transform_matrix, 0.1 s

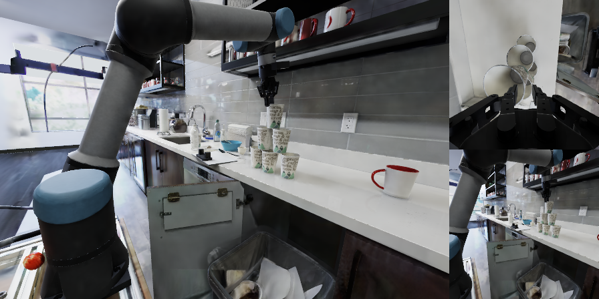R 705 73 353, 23 0 -97, -97 0 -23, 28. Camera 26 -426 293, 63 75 -21, 77 -63 3
matrix: 0.001 -0.972 0.234 0.705 -1.000 -0.001 0.002 0.073 -0.002 -0.234 -0.972 0.353; gripper: 0.028

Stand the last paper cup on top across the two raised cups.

matrix: 0.001 -0.972 0.235 0.683 -1.000 0.000 0.002 0.073 -0.002 -0.235 -0.972 0.379
